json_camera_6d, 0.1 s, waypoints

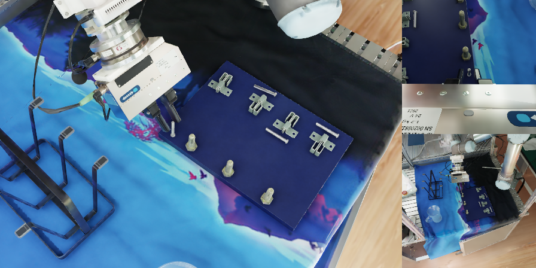R -56 -22 777, 43 77 48, -68 62 -39, 19. Camera 725, 5 -49 -87
{"arm": {"position": [-0.056, -0.022, 0.777], "rotation": [0.595, 0.162, -0.787, -0.682, 0.620, -0.388], "gripper": 0.019}}

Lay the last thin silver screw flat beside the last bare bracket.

{"arm": {"position": [-0.056, -0.021, 0.777], "rotation": [0.597, 0.151, -0.788, -0.675, 0.626, -0.391], "gripper": 0.000}}
